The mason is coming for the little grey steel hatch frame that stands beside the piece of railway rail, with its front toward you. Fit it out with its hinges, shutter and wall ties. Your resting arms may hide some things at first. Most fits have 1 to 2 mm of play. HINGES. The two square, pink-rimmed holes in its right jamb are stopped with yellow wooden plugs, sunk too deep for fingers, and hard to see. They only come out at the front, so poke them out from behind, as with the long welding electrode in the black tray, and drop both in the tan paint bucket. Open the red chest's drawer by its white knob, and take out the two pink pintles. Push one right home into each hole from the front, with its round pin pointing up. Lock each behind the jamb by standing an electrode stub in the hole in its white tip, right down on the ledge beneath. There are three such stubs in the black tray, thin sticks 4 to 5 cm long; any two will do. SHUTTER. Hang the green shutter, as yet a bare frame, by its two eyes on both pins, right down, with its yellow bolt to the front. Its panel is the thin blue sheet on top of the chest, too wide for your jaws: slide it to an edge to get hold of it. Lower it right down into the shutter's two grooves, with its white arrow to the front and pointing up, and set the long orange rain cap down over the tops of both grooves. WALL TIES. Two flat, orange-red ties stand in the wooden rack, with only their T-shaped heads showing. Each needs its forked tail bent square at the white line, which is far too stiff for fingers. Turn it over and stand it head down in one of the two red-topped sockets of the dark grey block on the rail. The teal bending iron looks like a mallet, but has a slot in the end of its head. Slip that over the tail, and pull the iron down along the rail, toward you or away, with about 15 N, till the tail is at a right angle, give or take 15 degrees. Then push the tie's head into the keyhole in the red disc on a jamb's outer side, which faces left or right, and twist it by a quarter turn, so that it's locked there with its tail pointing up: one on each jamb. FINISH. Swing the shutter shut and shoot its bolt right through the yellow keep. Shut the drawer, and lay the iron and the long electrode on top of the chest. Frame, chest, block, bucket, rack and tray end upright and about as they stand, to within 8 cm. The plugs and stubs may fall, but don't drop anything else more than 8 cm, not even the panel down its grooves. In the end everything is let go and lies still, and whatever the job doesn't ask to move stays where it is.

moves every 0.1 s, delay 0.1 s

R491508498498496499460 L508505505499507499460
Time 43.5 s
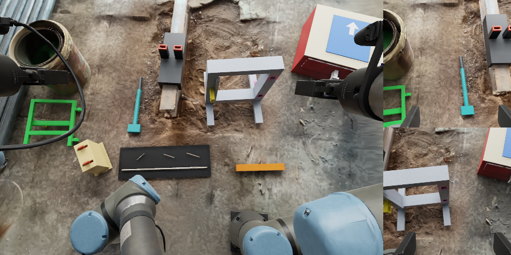C574 R567603301503587549600501493088 L414602310502587550600501494087

R482516495497492499460 L517510511498513498460
R465533490494483498460 L534519521497526495460
R455543486492478497460 L545525528497534493462
R445551483491473496465 L556531534499542490478
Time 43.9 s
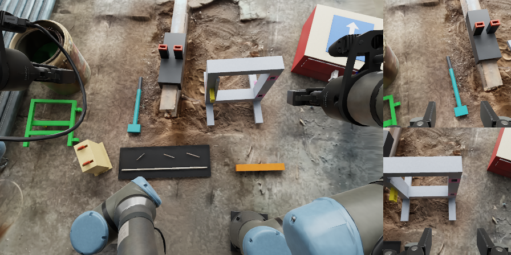C574 R559610299498589545600499507050 L421607315516588545596497473050

R443552482491472496474 L559532535501543488486
R442554481491470496489 L561532536503543486500
R442553481491470496500 L561531536505541484500
R443553480492471495500 L561531537507538482500
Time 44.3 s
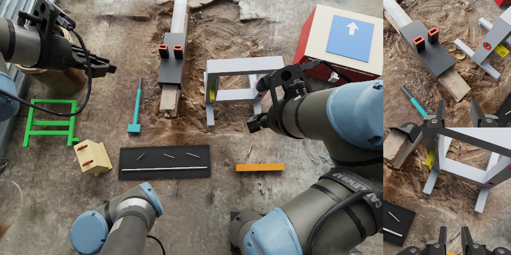C574 R539629292489594532591496542020 L442618328550582529567485427032

R443553479492471495500 L561531537509536481500
R443554478493470495500 L561531538511533480500
R444553477493470495500 L561531538512530479500
R444553476494471495500 L558529537512525479500
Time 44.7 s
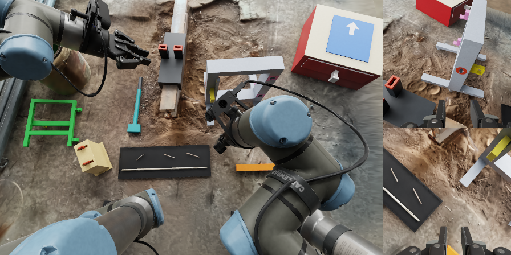C574 R518649285486597517569497573020 L464630342577564509524484404032

R445553475494471494500 L554528536513521479500
R445554475495471494500 L541521528510514484500
R445554474495471494500 L529516520508510488500
R447554474496472494500 L514507509504504495500
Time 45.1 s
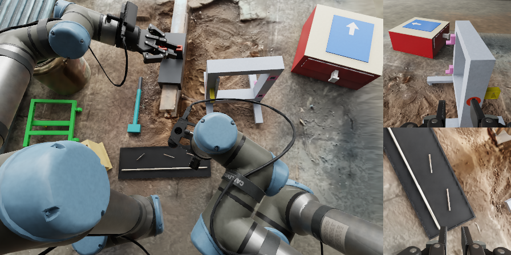C574 R498668275489599506537499593020 L482639354590544496498496400032

R448555474497472494500 L506503504502502497500
R458554479498476493500
R466552483499479493500
R482543491500488495500
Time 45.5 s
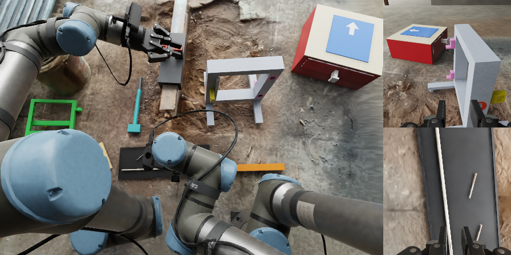C574 R480688267496600500505501600020 L484640356591540495495498400032

R491534495501493497500
R499527499
R499524499
R501515500
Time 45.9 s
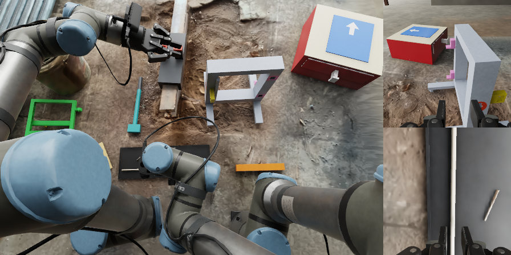C574 R476700265500600500496500600020 L484640356591540495495498400032

R501506500
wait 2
R500501500
R500502500499501501500
R500503500
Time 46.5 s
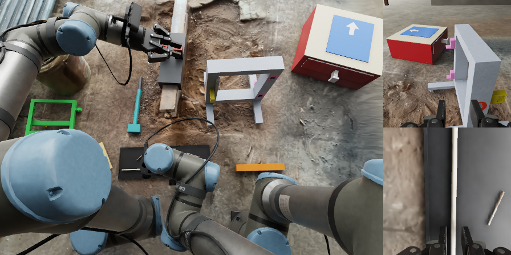C574 R476703265500600500496500600020 L484640356591540495495498400032

R500503500
R500503500
R500503500
R500503500
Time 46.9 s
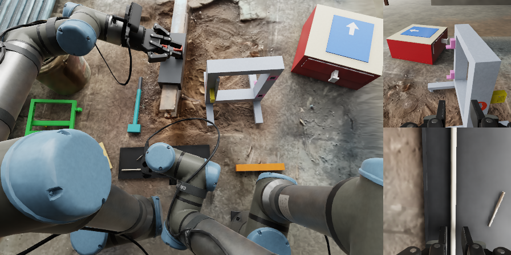C574 R476704265499600499497501600020 L484640356591540495495498400032

R500503499
R500503499
R500502500
R500502500
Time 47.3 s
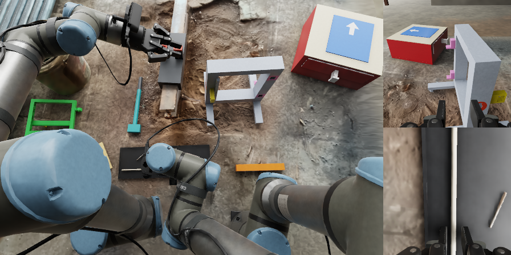C574 R476705265499600499497501600020 L484640356591540495495498400032

hold
R499502500
hold
hold
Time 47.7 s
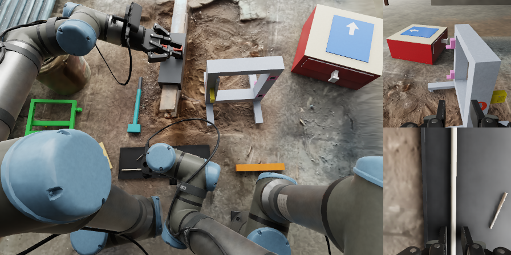C574 R476705265499600499497501600020 L484640356591540495495498400032

R500501499
R500502499
R500502500
hold
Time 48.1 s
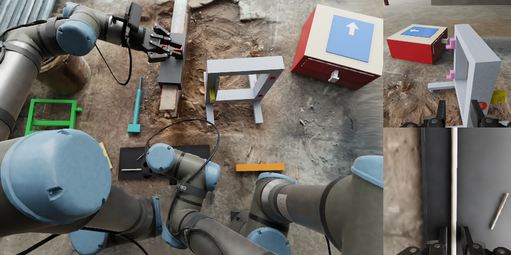C574 R476706265499600499497501600020 L484640356591540495495498400032

R500500500
R500500500
hold
R500498500
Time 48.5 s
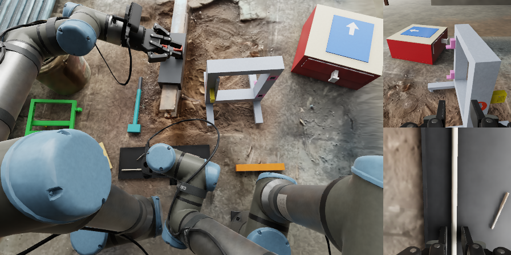C574 R477705265499600499497501600020 L484640356591540495495498400032

hold
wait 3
R500499500500500500491
R499499500501499500491
R499500500501499500492
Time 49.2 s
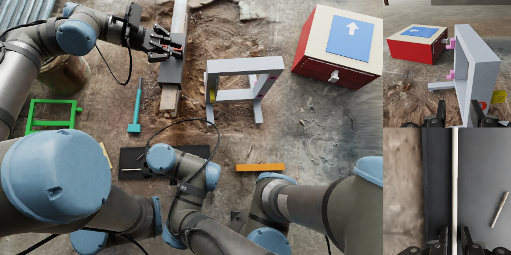C574 R477705265499600499497501600015 L484640356591540495495498400032

hold
hold
hold
R501501500500500500489
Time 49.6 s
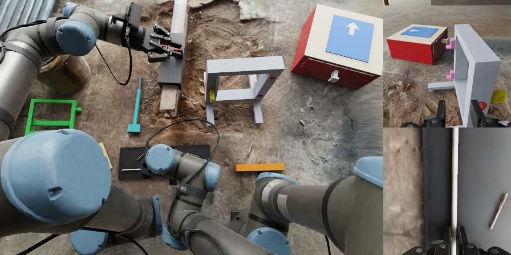C574 R476705265499600500496500600011 L484640356591540495495498400032

R500502501500500500489
R500501501500500500490
R500501500500500500495
R500499500500500500495
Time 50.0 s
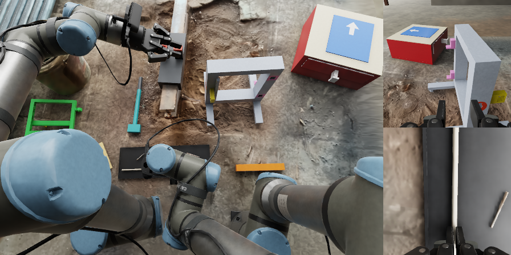C574 R477705265499600500496500600005 L484640356591540495495498400032

R500499500500500500495
R500500500
R500500500
hold
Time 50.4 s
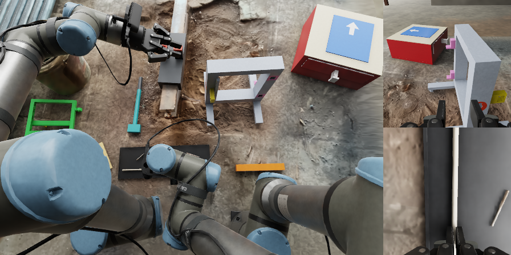C574 R477705265500600500496500600005 L484640356591540495495498400032

R500498500
hold
hold
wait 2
R498500500500500500514
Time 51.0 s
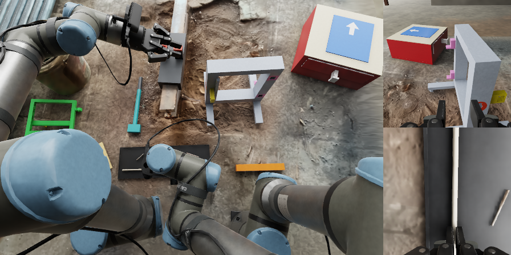C574 R477705265500600500496500600005 L484640356591540495495498400032

R497500501500500500506
R498500500500500500506
R499500500500500500495
hold
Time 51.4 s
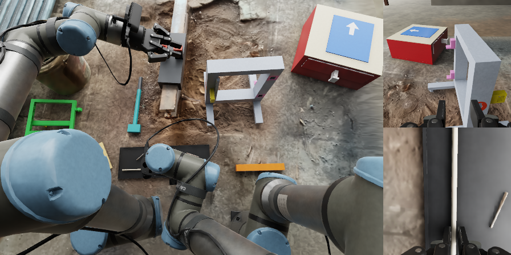C574 R476705265499600500496500600011 L484640356591540495495498400032

hold
R500502500500500500489
R500503500500500500489
R501503500500500500490
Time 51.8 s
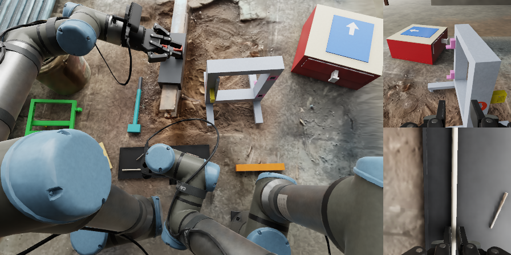C574 R476705265499600500496500600008 L484640356591540495495498400032

R502499499500500500495
R500500500500500500495
R500500500500500500495
hold
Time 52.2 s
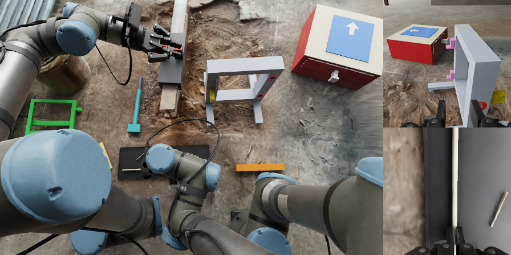C574 R476705265499600500496500600005 L484640356591540495495498400032

hold
hold
hold
R499501500500500500514
R500502500500500500506
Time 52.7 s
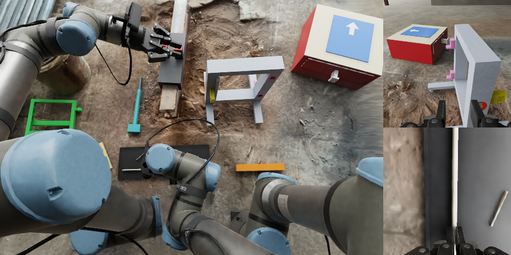C574 R476704265499600500496500600005 L484640356591540495495498400032

R500502500500500500506
hold
hold
hold
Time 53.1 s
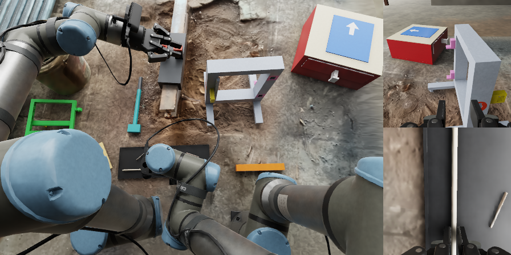C574 R476705265499600500496500600011 L484640356591540495495498400032

R501502500500500500489
R500502500500500500489
R500502500500500500490
R501500500500500500495
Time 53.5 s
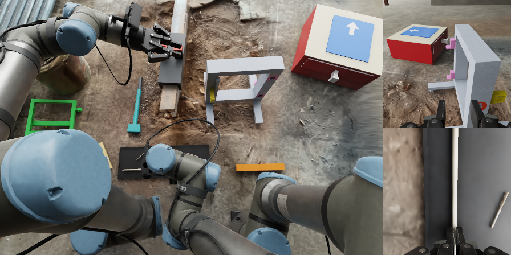C574 R476705265499600500496500600005 L484640356591540495495498400032

R500498501500500500495
R500499501500500500495
R500498500
hold
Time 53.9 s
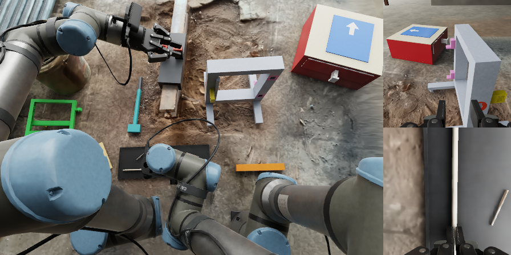C574 R477705265499600500496500600005 L484640356591540495495498400032

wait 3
R499488500
R500476500
R501463503499505502495
R502460506498509504495
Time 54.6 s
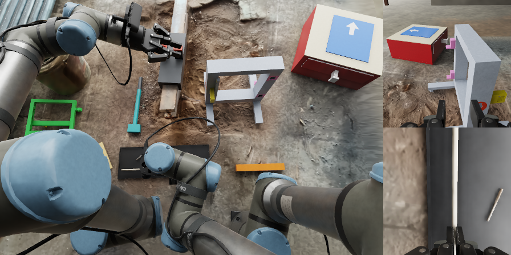C574 R477699265499600500497500600005 L484640356591540495495498400032

R506460517495522508495
R510462525493531512495
R515463537491540514495
R517462541492541515495
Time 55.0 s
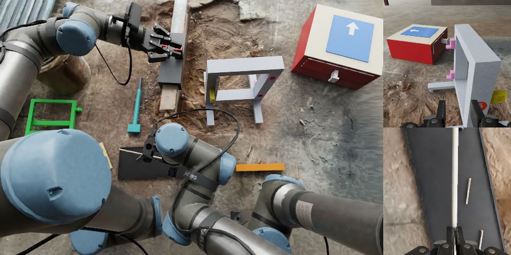C574 R479685271488599495525508596005 L484640356591540495495498400032

R520462548491543514495
R522461549491543514495
R523460554488542514495
R525459556487541514495
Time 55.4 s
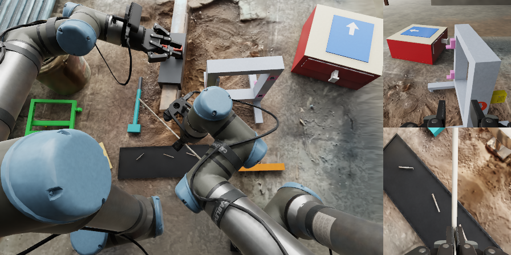C574 R486671288467594496568527569005 L484640356591540495495498400032

R526458559484540512495
R526458560483538510495
R524453557488528505495
R523449553494519502495
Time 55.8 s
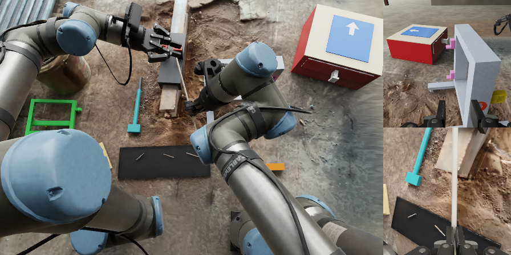C574 R495656310452588498585547523005 L484640356591540495495498400032

R523445541503505493495
R526446533507497487495
R534458530508490478495
R541471532505491474495
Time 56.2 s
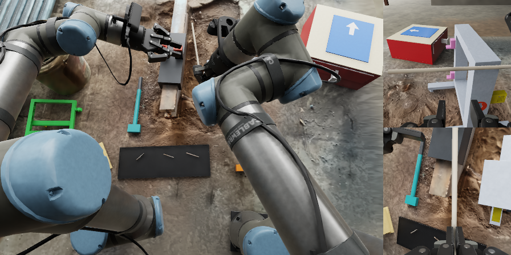C574 R504637325461592504591538518005 L484640356591540495495498400032

R549486544504489468495
R551491553505487467495
R554499560503484466495
R553503559500484467495
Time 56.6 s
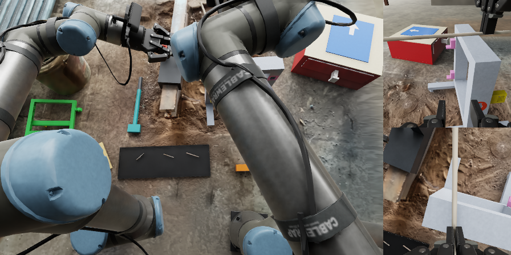C574 R521631341498600507594499533005 L484640356591540495495498400032

R552510559497486467495
R551514559496488469495
R550521559496491471495
R548523560497493473495
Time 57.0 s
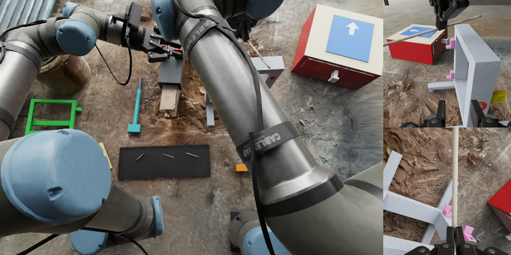C574 R540634363537593508580464549005 L484640356591540495495498400032

R544527560500500475495
R540530560504505477495
R532533550513518484495
R526535540520527489495
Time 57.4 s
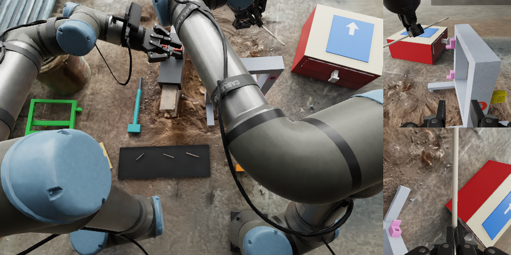C574 R555644385563577508566441547005 L484640356591540495495498400032

R516527517522530496495
R510520502518526499495
R504509485510515501495
R503505479504507500495
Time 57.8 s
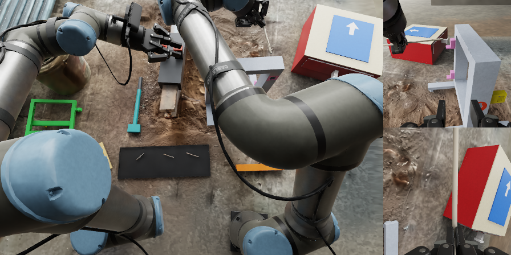C574 R561653391570572504571430508005 L484640356591540495495498400032

R501501483
R500499493
hold
hold
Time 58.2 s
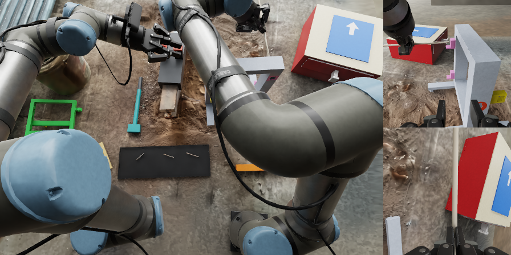C574 R561654386570572503571430504005 L484640356591540495495498400032

hold
R500499502501499505495
R499499504501498510495
R499499502501498508495
R500500500500499503495
hold
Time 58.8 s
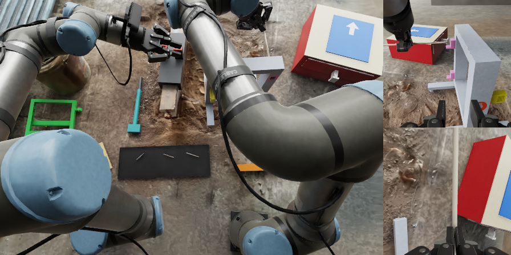C574 R561654387564577505577436505005 L484640356591540495495498400032

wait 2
R500500498
R501500495
R501500494
R500500495
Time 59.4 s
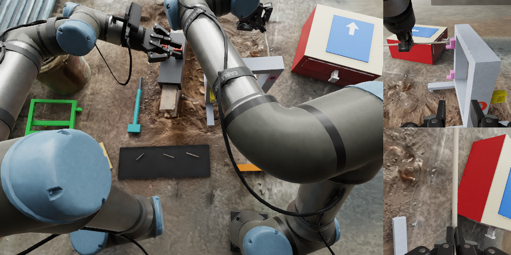C574 R561654386564577505577436505005 L484640356591540495495498400032

R499500497
R500500497
R500500497
R500500496
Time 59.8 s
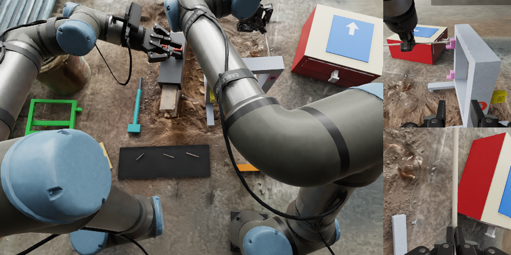C574 R561654385564577505577436505005 L484640356591540495495498400032

R500500496
R500500496
R500500494
R500500493
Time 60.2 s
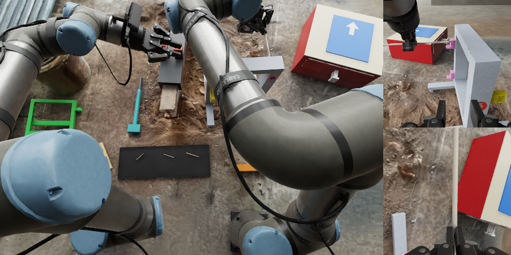C574 R561654384564577505577436505005 L484640356591540495495498400032

R500500491
R500500490
R500500489
R500500489
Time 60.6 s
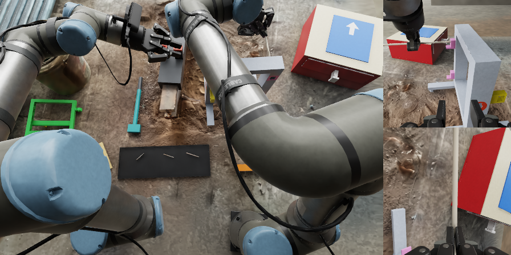C574 R561654381564577505577436505005 L484640356591540495495498400032

R500500489
R500500489
R500500489
R500500489
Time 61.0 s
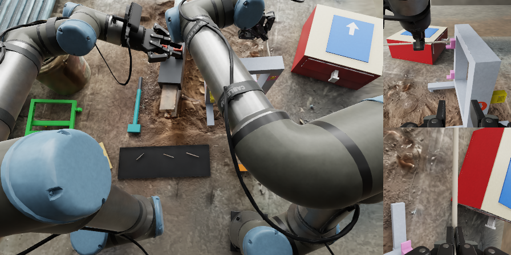C574 R562654377564577505577436505005 L484640356591540495495498400032

R500500490
R499500491
R499501495
R499501497
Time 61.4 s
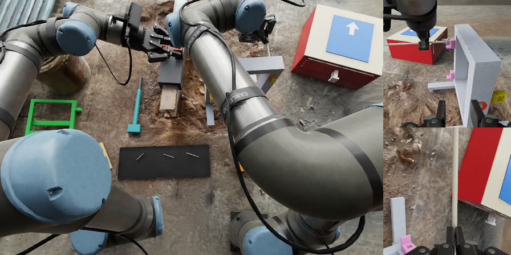C574 R562654374564577505577436505005 L484640356591540495495498400032

hold
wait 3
R500500508
R499500517
R499500526
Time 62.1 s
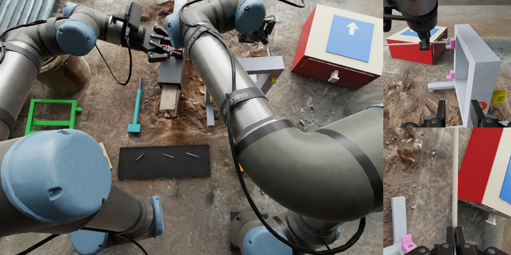C574 R561654375564577505577436505005 L484640356591540495495498400032

R500501527
R500501532
R500501536
R499508536501501503495
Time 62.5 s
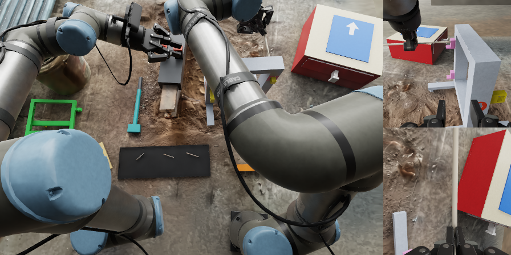C574 R561653385563577505577436505005 L484640356591540495495498400032

R500516533502501506495
R499540522501501512495
R499557513500500516495
R500572504498500518495
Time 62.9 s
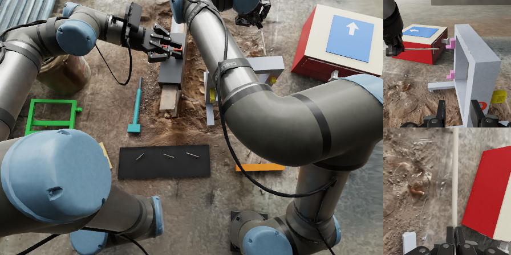C574 R560662396556583506583444503005 L484640356591540495495498400032

R500574502498499518495
R501559492497499515495
R501542482497499512495
R502520475497500506495
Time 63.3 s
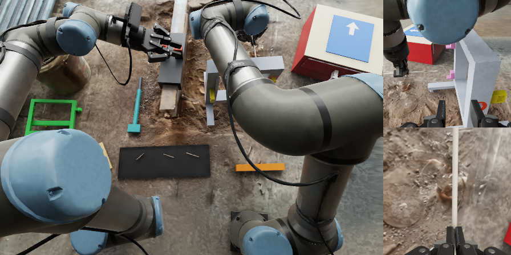C574 R560685395537593504593463505005 L484640356591540495495498400032

R502507475499500503495
R501500484
R500500493
hold
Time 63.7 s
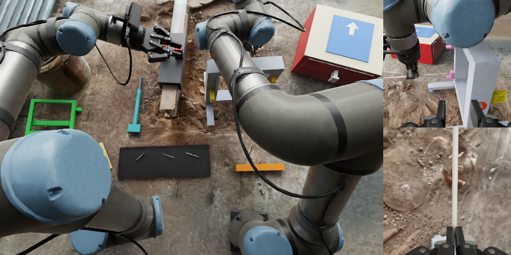C574 R560689387533594502594467505005 L484640356591540495495498400032

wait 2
R501501498
R502502495
R502502494
R502500495
R501499497
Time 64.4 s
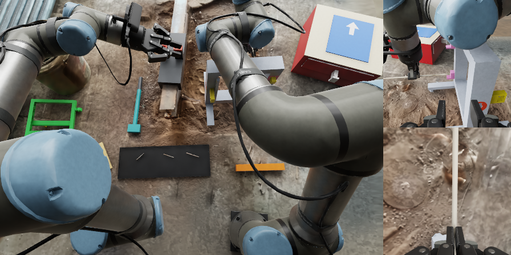C574 R561689386533594502594467505005 L484640356591540495495498400032

R501499497
R501499497
R501499496
R501499496
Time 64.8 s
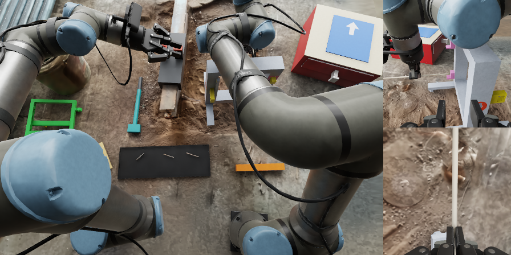C574 R561689385533594502594467505005 L484640356591540495495498400032

R500499496
R500500495
R500500493
R500499491
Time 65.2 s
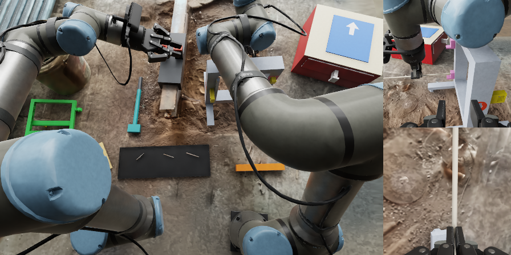C574 R561689383533594502594467505005 L484640356591540495495498400032

R500499489
R500499489
R500500489
R500499490
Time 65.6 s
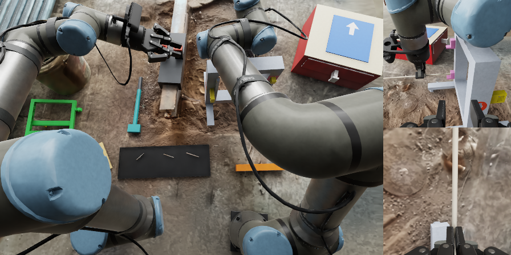C574 R561689380533594502594467505005 L484640356591540495495498400032

R500499489
R500499489
R500499489
R500499490
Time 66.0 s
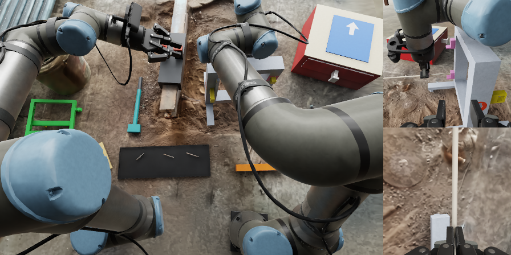C574 R561689376533594502594467505005 L484640356591540495495498400032

R500499491
R500500494
R500500497
hold
